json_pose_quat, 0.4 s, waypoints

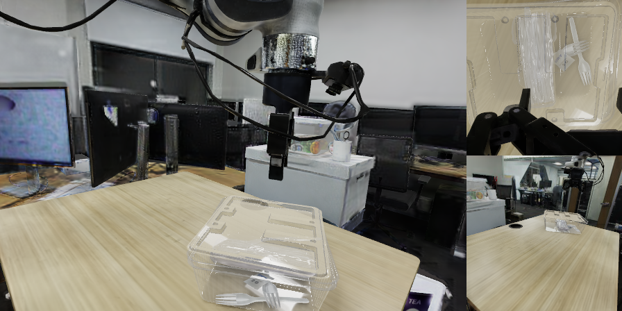R 542 -403 219, 0 0 -100, -94 -35 0, 88. Camera 141 -591 341, 79 57 -21, 59 -81 5
{"arm": {"position": [0.542, -0.403, 0.219], "rotation": [0.000, 0.821, -0.570, -0.002], "gripper": 0.088}}

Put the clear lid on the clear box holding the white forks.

{"arm": {"position": [0.542, -0.403, 0.220], "rotation": [0.000, 0.822, -0.570, -0.002]}}
